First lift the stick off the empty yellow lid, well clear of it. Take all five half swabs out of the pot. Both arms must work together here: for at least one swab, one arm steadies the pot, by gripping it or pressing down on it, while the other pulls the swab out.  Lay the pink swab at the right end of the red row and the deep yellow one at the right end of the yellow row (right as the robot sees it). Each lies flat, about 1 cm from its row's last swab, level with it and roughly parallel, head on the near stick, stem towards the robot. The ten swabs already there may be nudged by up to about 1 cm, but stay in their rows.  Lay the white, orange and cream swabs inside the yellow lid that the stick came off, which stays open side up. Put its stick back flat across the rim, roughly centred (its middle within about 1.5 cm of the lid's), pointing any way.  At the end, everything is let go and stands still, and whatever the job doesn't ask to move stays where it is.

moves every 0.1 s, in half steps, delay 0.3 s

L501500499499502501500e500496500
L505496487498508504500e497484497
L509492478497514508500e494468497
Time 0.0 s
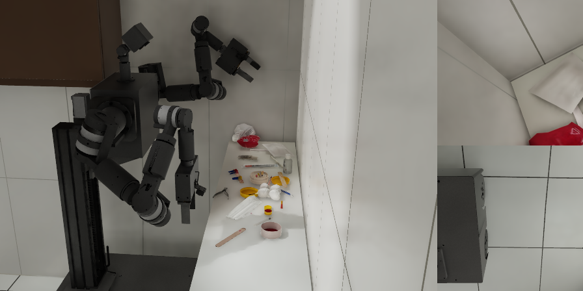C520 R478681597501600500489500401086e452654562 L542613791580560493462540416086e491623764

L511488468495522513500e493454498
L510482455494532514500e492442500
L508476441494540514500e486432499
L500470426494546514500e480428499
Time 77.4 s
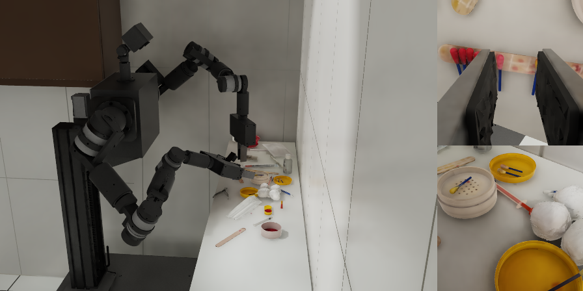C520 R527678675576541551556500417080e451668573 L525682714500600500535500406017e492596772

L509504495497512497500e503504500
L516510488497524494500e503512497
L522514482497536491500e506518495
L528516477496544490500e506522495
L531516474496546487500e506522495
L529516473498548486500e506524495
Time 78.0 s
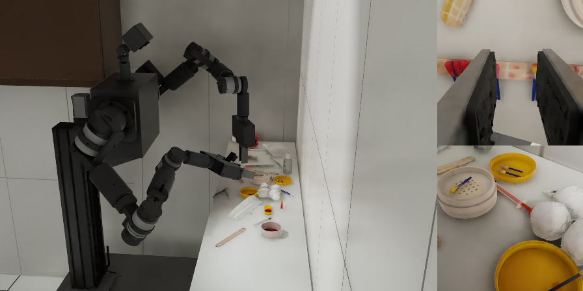C520 R527678675576541551556500417080e451668573 L527683713502600499521498402017e493597772

L528516471499550484500e506526495
L526516473501548486500e506524495
L524514475499544487500e503522494
L521510478500536489500e504516499
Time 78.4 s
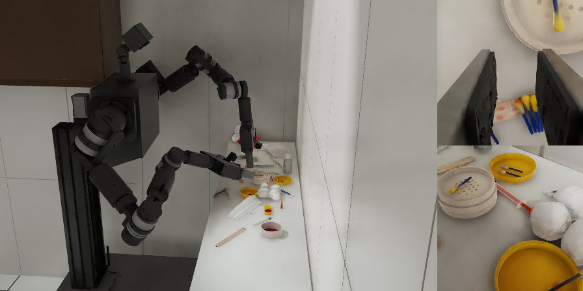C520 R527678675576541551556500417080e451668573 L533687707511599494484496401017e494602771

L515506484500528492500e502514496
L509504489500516494500e503508500
L502502496500506497500e500504500
L500500500
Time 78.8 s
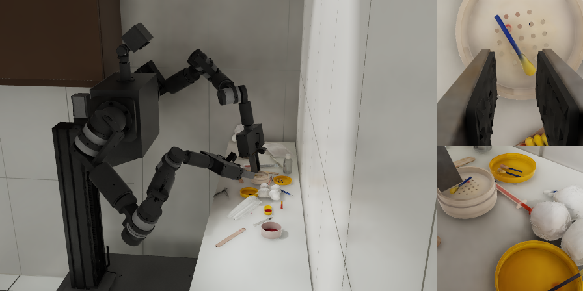C520 R527678675576541551556500417080e451668573 L538689702518598490455499411017e495607770

hold
hold
hold
L501502499500500500494
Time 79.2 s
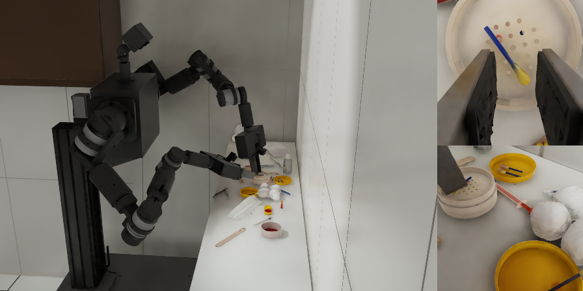C520 R527678675576541551556500417080e451668573 L539690701519598489450500413017e495608770

L501504499500500500494
L501504499
L501506499e490482490
L500506497e488478490
L497500497
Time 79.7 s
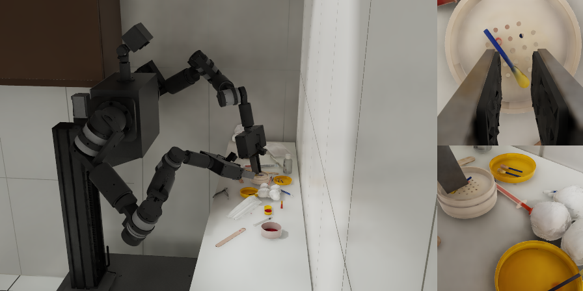C520 R527678675576541551556500417080e451668573 L539690701519598489450500413013e495607770

L500502500
L500504500
L499506499
L500506500
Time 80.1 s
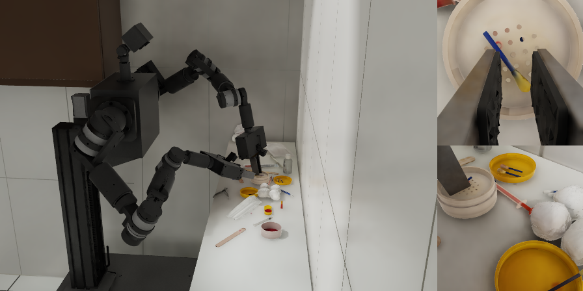C520 R527678675576541551556500417080e451668573 L539691701519598489450500413013e494606768

hold
L500502500
L500504500
L500506500
